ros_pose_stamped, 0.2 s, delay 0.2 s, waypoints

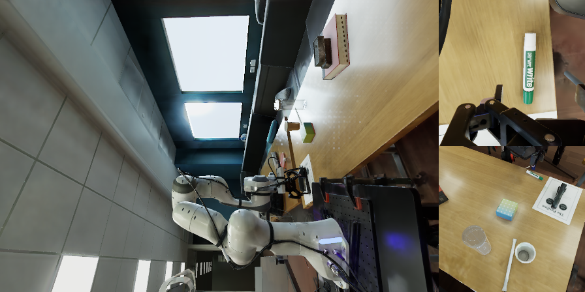R 188 378 83, -1 0 -100, -98 -19 0, 86. Camera 207 -832 514, 16 99 4, 0 4 -100
pose: {position: {x: 0.1876, y: 0.3777, z: 0.0833}, orientation: {x: 0.772, y: -0.635, z: -0.003, w: 0.000}}
gripper: {position: 0.0860}

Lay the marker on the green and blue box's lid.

pose: {position: {x: 0.1905, y: 0.3773, z: 0.0428}, orientation: {x: 0.770, y: -0.638, z: 0.000, w: 0.004}}
gripper: {position: 0.0559}
